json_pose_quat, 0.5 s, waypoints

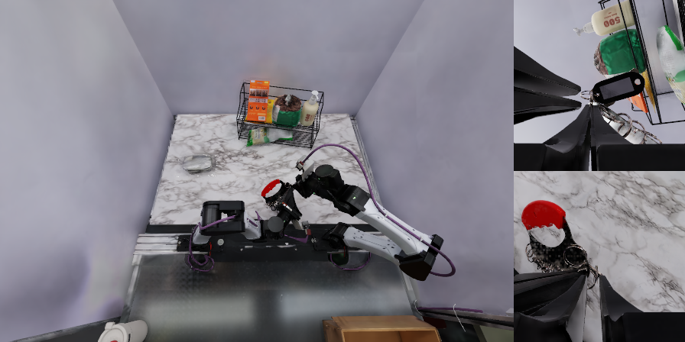R 191 -107 209, 59 59 -55, 70 -71 -1, 12. L 174 -93 177, 81 -59 5, 26 28 -92, 1. Camera -162 59 956, 49 -1 -87, -1 -100 1
{"right": {"position": [0.191, -0.107, 0.209], "rotation": [0.185, -0.816, -0.331, -0.436], "gripper": 0.012}, "left": {"position": [0.174, -0.093, 0.177], "rotation": [0.449, -0.188, 0.664, -0.568], "gripper": 0.001}}

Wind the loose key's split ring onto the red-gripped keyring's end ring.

{"right": {"position": [0.192, -0.107, 0.210], "rotation": [0.183, -0.813, -0.332, -0.442]}, "left": {"position": [0.174, -0.093, 0.178], "rotation": [0.454, -0.191, 0.660, -0.567], "gripper": 0.000}}
